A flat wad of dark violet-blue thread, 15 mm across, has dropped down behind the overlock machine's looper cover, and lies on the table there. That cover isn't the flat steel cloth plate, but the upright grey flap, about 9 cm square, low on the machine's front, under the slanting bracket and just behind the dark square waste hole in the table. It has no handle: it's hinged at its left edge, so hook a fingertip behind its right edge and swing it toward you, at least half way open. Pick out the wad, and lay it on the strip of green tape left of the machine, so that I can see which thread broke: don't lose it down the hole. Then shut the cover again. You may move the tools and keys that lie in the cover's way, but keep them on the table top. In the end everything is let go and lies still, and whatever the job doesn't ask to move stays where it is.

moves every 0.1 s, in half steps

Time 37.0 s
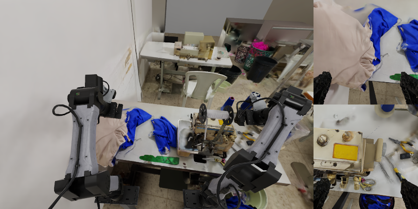C546 R608627346503588547600498496094 L446626355500587550600503494094

R501518476497512506500
R505534451495526511500
R502530449495526511500
R502520441499532508500
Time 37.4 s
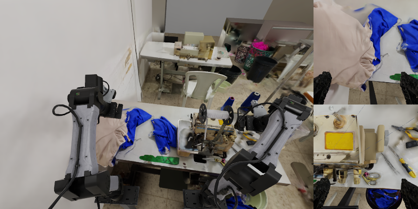C546 R609635340501591542599505486094 L446626355500587550600503494094

R501518437501536506500
R500518444499532506500
R502522443497534506500
R504528441497536508500
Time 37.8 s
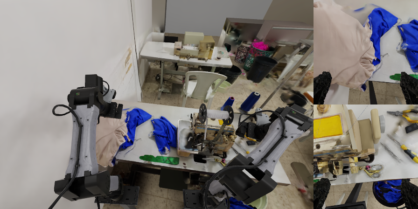C546 R609640331503592539595510470094 L446626355500587550600503494094

R502526447497532508500
R504528445497534508500
R504532445495536509500
R501526454497530506500
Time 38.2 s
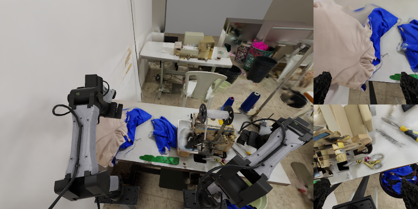C546 R610647322503594535587515454094 L446626355500587550600503494094

R503532453495534507500
R503540453495538509500
R505558451491546511500
R507564455491548511500
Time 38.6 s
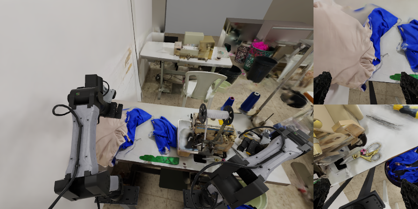C546 R611656315501595530576519438094 L446626355500587550600503494094

R511566469491548511500
R515566474491550509500
R516568484491552509500
R517572488489554509500
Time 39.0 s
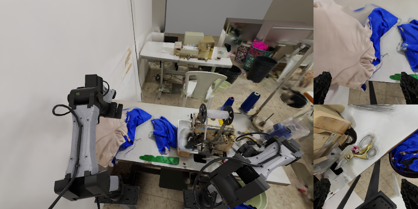C546 R611668312500597525558520421094 L446626355500587550600503494094

R518576496487556511500
R516580502487556511500
R511576513487552511500
R506566517487546510500
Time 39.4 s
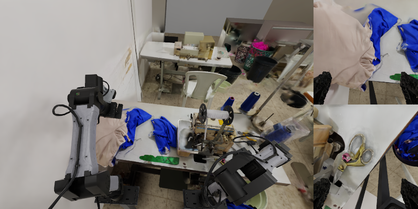C546 R612681312497598519535519408094 L446626355500587550600503494094

R506554519489540507500
R506542517491536505500
R504534514490530503500
R499528510490526503500
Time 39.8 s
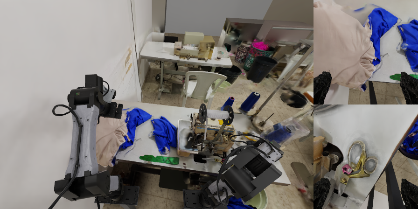C546 R613688316497599516521516404094 L446626355500587550600503494094

R497524506492520503500
R494522503492518505500
R494520501492516505500
R494520501491514505500
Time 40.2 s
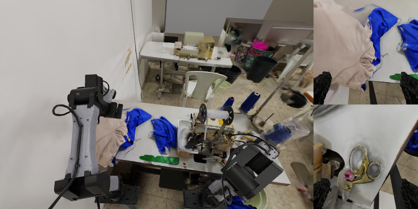C546 R613691318497599515513515402094 L446626355500587550600503494094

R492520501491512505500
R492516499490510503500
R491512495492508503500
R493508493492506503500
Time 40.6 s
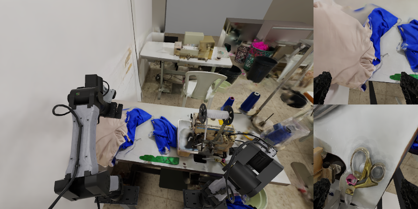C546 R613693319497599514509515402094 L446626355500587550600503494094

R493506491492504503500
R493506489492502503500
R493504491494502503500
R493504491494500503500
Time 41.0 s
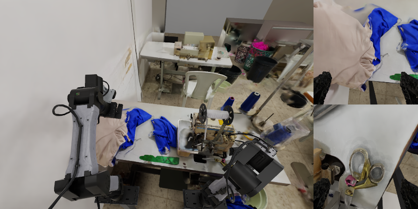C546 R614693319498599513508513401094 L446626355500587550600503494094

R491504493
R491504493
R491502495
R493500495
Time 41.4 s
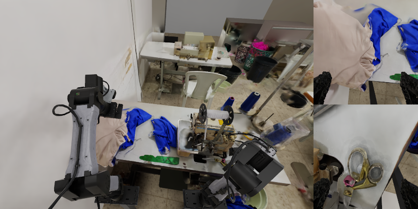C546 R613693319498599512508512401094 L446626355500587550600503494094

R493500495
R494500497
R496500496
hold
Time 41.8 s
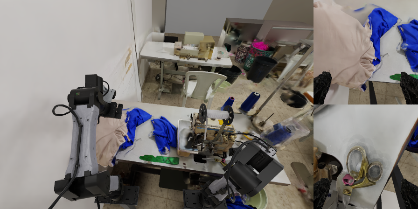C546 R613693318497599511508512401094 L446626355500587550600503494094

hold
hold
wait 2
R497520506495496507495
R491540513490494515495
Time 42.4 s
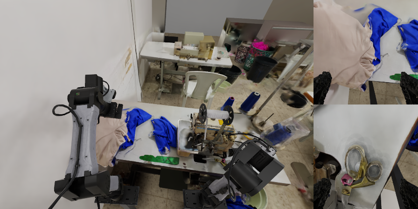C546 R611696318493599509508510401091 L446626355500587550600503494094

R494546515488494517500
R504536514491496513500
R518516516496500504500
R520508518500500502500
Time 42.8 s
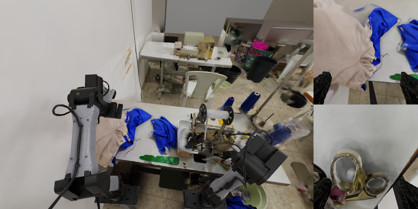C546 R609703317482598501510503401090 L446626355500587550600503494094

R520500516502500498465
R520496516504500496465
R518496516506500495483
R518496518506500495493
